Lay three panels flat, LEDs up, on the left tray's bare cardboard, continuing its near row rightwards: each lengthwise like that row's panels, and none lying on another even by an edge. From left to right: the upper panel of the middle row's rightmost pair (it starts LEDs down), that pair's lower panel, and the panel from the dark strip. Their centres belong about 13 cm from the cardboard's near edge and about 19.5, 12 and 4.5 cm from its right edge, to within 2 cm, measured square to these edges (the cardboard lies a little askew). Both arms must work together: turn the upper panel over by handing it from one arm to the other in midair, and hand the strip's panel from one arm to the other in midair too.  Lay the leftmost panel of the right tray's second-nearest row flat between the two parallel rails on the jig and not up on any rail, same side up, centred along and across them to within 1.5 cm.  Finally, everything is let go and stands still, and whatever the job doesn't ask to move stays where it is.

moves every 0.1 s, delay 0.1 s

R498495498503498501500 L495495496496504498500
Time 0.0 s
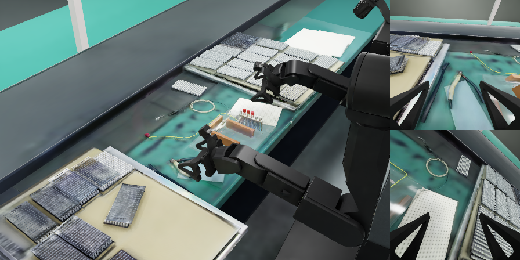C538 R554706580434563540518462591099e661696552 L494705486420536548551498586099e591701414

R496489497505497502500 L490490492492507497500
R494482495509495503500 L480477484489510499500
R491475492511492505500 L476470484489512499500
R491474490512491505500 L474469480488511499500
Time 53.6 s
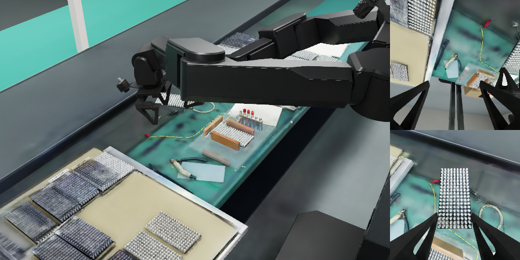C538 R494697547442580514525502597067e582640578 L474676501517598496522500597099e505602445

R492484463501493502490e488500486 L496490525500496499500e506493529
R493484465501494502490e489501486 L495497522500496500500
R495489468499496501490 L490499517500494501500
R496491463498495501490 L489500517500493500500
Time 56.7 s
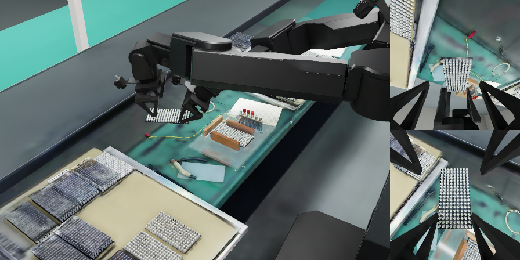C538 R490690517440580506512501599067e571639563 L470683517520598498512500599099e511609468

L501525505
L500518504
L498514501500500500500
L499509500500500500483
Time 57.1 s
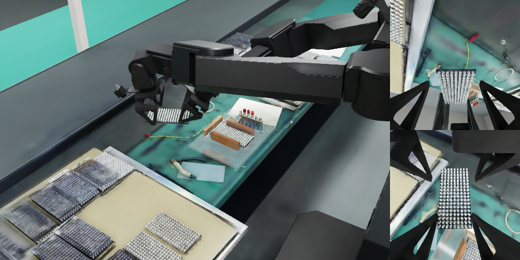C538 R490690517440580506512501599067e571639563 L470691518520598497512500599099e512614472

L501505501499499500483
L501502502500500500490
L501502502
L501502502
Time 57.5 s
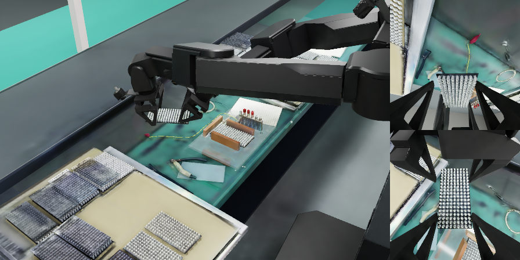C538 R490690517440580506512501599067e571639563 L469692518520598497512500599081e513616472

L501501501
L501502501500499500475
L502503501500500500475
L502503501500500500486
R500500502 L501503500499500499490
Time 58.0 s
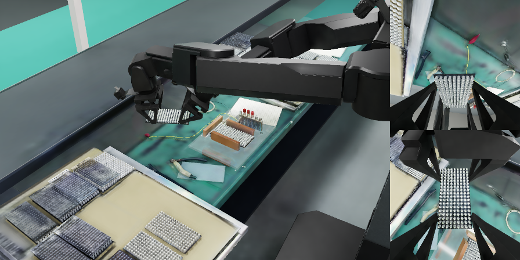C538 R490690516440580506511501599067e571639562 L469692518520598498512500599067e513616473

L501502499499500500490
L500502499499499500490
hold
hold
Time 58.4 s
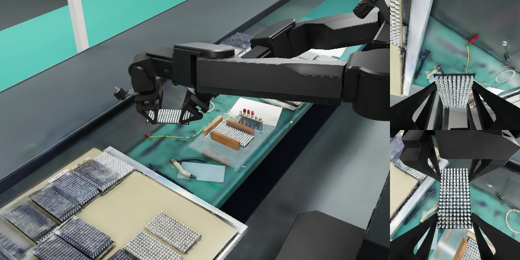C538 R490690516441580506512501599067e571639562 L470693519520598497512500599067e513616473

R500500501499499500533
R501500500499499500533
R502501500500500500525
R501501500500500500506
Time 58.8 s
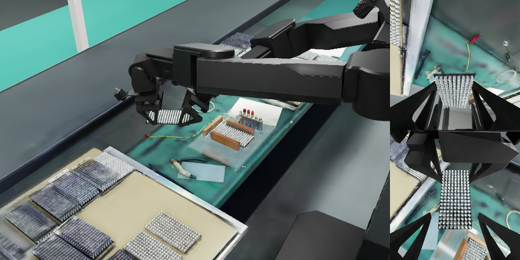C538 R489690516440580506511501599096e571639563 L470693518520598497512501599067e513616473

R506500498 L499498501
R511500498
R517499497
R521500498
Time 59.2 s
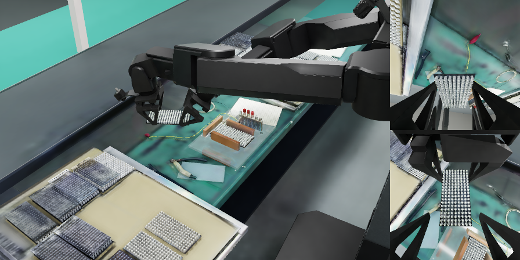C538 R491689516439579506512501599098e571639563 L470693518520598497512501599067e513616473

R525501501500500498500 L493499488
R526500502 L487500476
R522498506499501498500 L487500463500502500490
R518498510499502497500 L488499455500503501490
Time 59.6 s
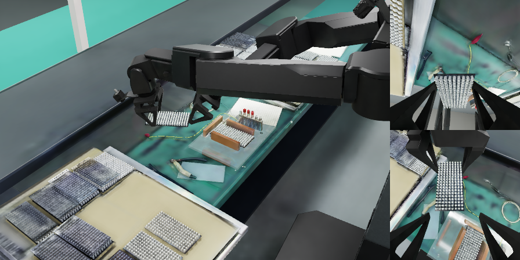C538 R499688517441580507514502599098e573639567 L468694515521598497513500599067e512616470

R514498512499503497500 L494498460501504501490
R511495514500503498500 L506497467501507500490
R510494514499503498500 L514498469501510500490
R509495514499503497500 L517499469501510500490
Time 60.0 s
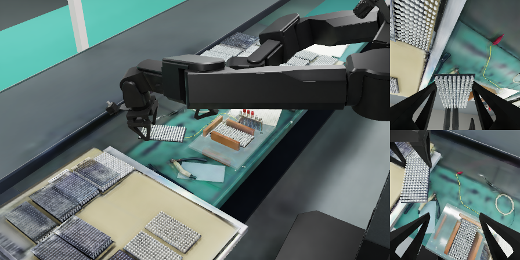C538 R503686522443582509518501598098e575637571 L467695499520598496518500598067e506614453

R510496515499504497500 L515499465500509500490
R509494515499504497500 L516499465500510500490
R509494514498504497500 L516498467500510500490
R508493515498504498500e508499510 L515498466501509500490
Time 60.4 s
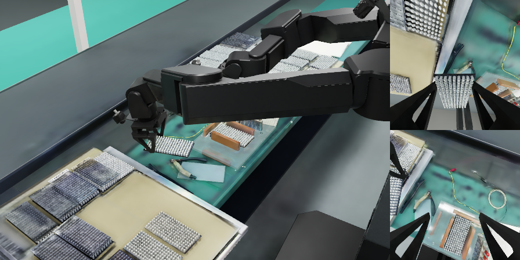C538 R506685527448584512524501597098e577635574 L472695486519598493529501596067e504611436

R509493515498504497500 L515499465501509500490
R509494516499504498500 L515499465500508500490
R509494516499504498500 L515499465500508500490
R509493516499504498500 L516498466501509501490
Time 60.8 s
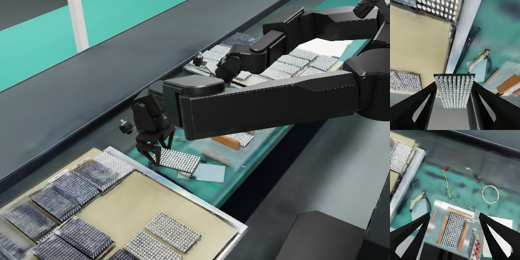C538 R509683533452586514530501595098e579634577 L477696473519598491540501592067e505609422

R509494515499504498500 L515498466501509501490
R509494514499504497500 L516499464501509500490
R509494514498504497500 L516499465501508500490
R508493514499504498500e508498509 L516499466501507500490
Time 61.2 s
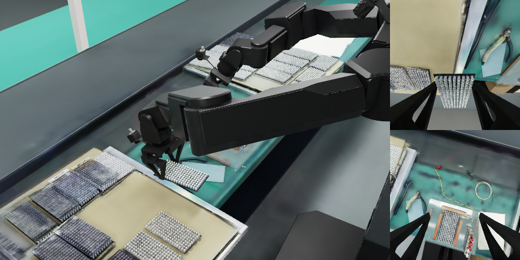C538 R512681538456588516535501594098e581631580 L483697460517598489551501586067e507607410

R509495514499504498500 L514505469501507500490
R506496511499503499500 L512510474501506500490
R508499508498503497500 L511512478500505500490
R506497508498502498500 L511512481500504499490
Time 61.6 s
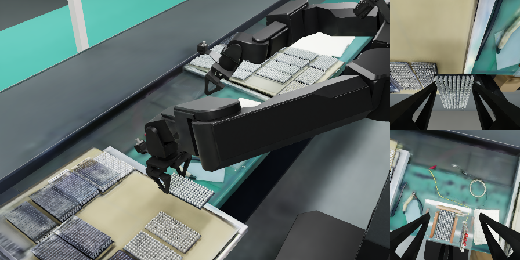C538 R514680543459589518540500592098e583630583 L486699449515598489558500581067e510607400

R503496505 L509508488e505508487
R504497505 L505508493e503509491
R504498503499501499500 L504509499
R504498504 L502509500
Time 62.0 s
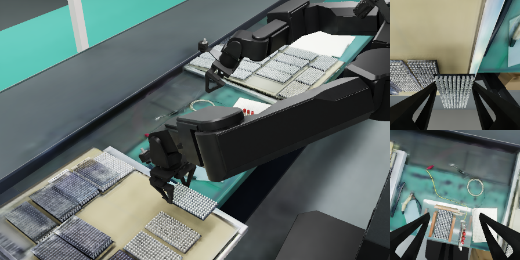C538 R515679545460590518542500591098e584629584 L489703445516598487561500579067e511609397

R503498504 L500507500
R504499504499501499500 L499507499
R504499503 L498507500
R504498503 L500507501
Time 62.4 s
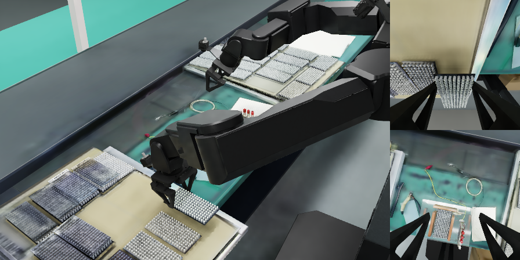C538 R516679546461590518543500590098e585629584 L489706444516598488561500580067e511611397

R504498503499501499500 L500506502
R503498503 L500503502
R502499501 L499501502
L499500502
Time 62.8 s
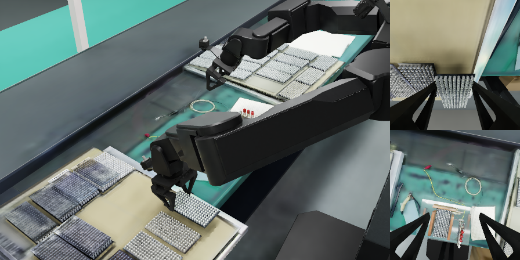C538 R516678547462590518543500590098e585628585 L489708443516598487560500580067e511612397

R502500500 L499500502
R502500500 L500500502
L500500502
L500499502
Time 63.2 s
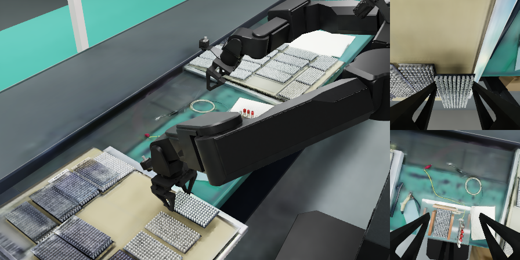C538 R516678547462591518543500590098e585628585 L489708443516598488560500580067e511612397

hold
hold
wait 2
L500505502501501501490
L500509503
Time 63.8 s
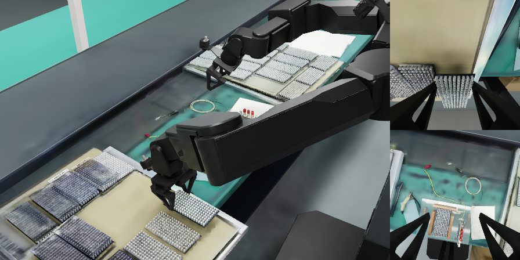C538 R517678547462591518543501590098e585628585 L489708444515598489560500580067e511612397

L501510502501501500490
L499509501502500500490
L497505500
L498506498
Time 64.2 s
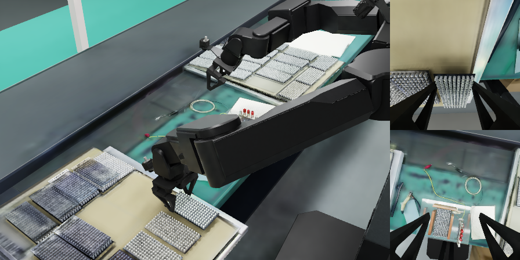C538 R517678547462591518543501590098e585628585 L489712445515598491562498579067e511614398

L499507499
L500508500
L500505500
L499502500
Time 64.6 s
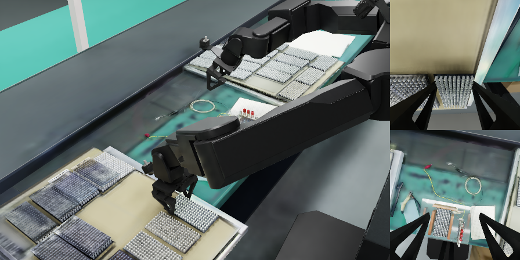C538 R517678547462591518543501590098e585628585 L489714445515599491562498579067e511615399

hold
hold
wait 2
L499500499500500500514
L499500499500500500507
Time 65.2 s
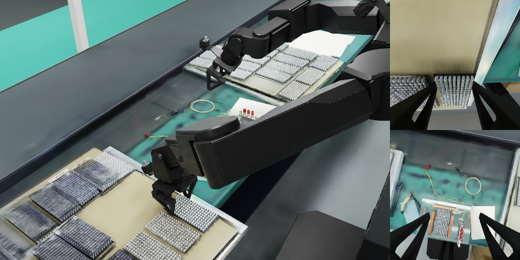C538 R517678547462591518543501590098e585628585 L489714445515598491561498579068e511615399

L499500499500500500505
hold
L501489499
L501478499
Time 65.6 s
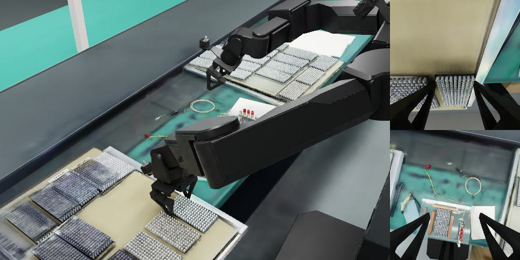C538 R517678547462591518543501590098e585628585 L489714445515598491561498579074e511615398

L501468497502501503516
L501464490503500505516
L505460480504500507510
L506457478506501509500e529484450
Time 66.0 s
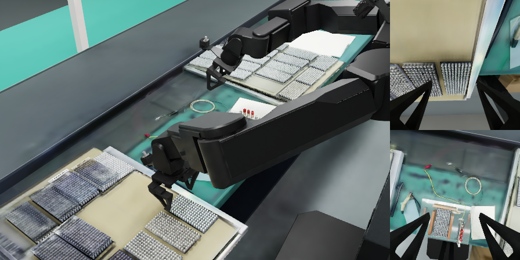C538 R517678547462591518543501590098e585628585 L489704443511599492561499579089e514610392

L508460481507501508500e530488453
L509466484506500507500
L507480492503501504500
L503488500502501502500
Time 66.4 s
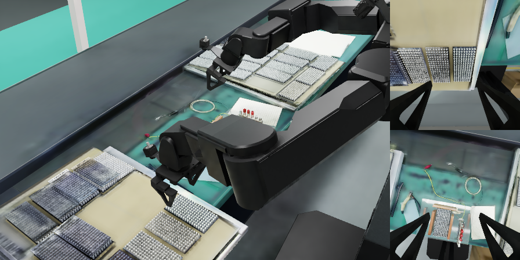C538 R517678547462591518543501590098e585628585 L491692435501600498561501579089e523606378

L501495501
L501496501
L501496501
L501496501
L500496501
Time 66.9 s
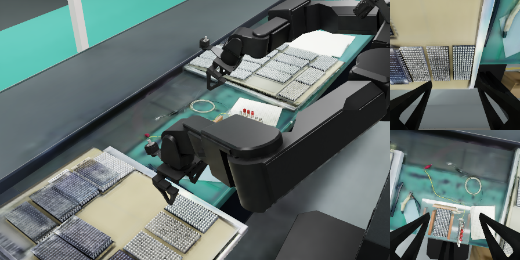C538 R517678547462591518543501590098e585628585 L491690435501600499561500579089e524605376

L499498501
hold
hold
hold
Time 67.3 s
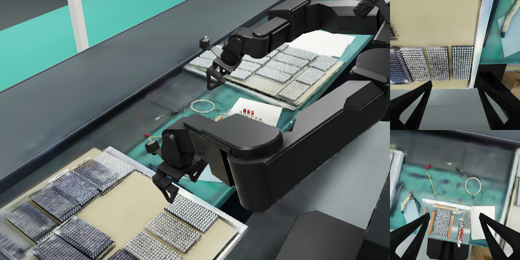C538 R517678547462591518543501590098e585628585 L491690436500600499562500579089e524605376

hold
hold
hold
hold
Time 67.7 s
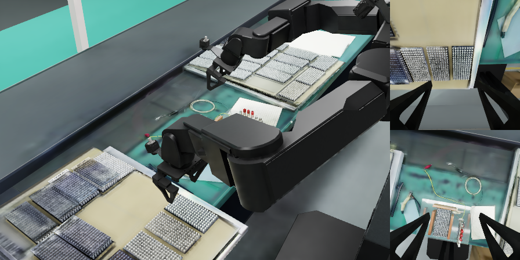C538 R517678547462591518543501590098e585628585 L491690436500600499562500579089e524605376

hold
hold
hold
hold
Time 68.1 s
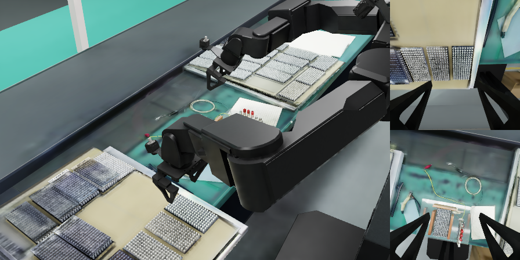C538 R517678547462591518543501590098e585628585 L491690436500600499562500579089e524605376

hold
hold
hold
hold
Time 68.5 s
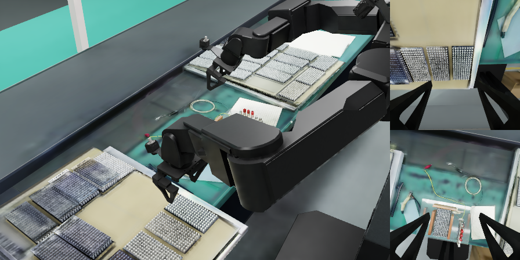C538 R517678547462591518543501590098e585628585 L491690436500600499562500579089e524605376

done
